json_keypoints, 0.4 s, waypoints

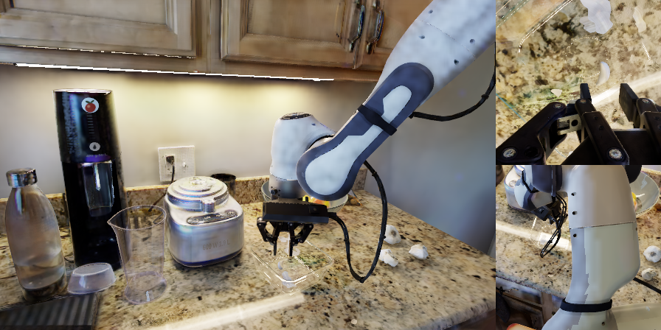R 568 332 53, 5 -6 -100, 45 89 -3, 34. Camera 65 670 465, 87 -40 -30, -40 -91 5
{"arm": {"points": [561.9, 339.0, 173.0, 555.6, 307.4, 54.3, 580.0, 355.9, 52.5]}}

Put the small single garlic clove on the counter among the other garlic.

{"arm": {"points": [554.3, 340.3, 141.2, 545.1, 314.0, 21.4, 578.3, 357.0, 21.7]}}
